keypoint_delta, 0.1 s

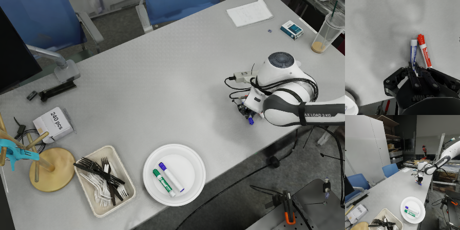R 312 920 482, 0 100 0, 99 0 17, 17. Camera 934, 0 89 47, 100 0 0

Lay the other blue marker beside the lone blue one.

R499496499518501503484501497
